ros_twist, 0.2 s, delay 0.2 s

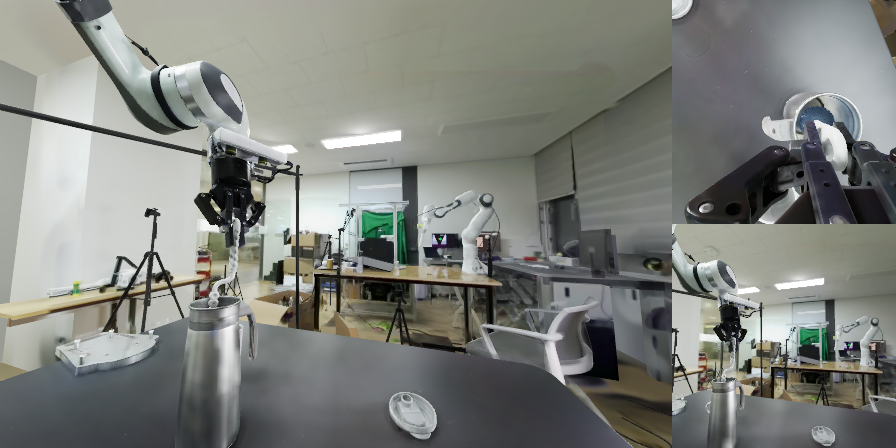R 479 74 343, -10 -27 -96, -95 31 2, 13. Camera 189 -275 343, 90 42 8, 42 -91 1

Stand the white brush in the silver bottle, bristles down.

twist: {linear: {x: -0.002, y: -0.004, z: -0.038}, angular: {x: -0.01, y: -0.01, z: -0.23}}
gripper: {position: 0.000}
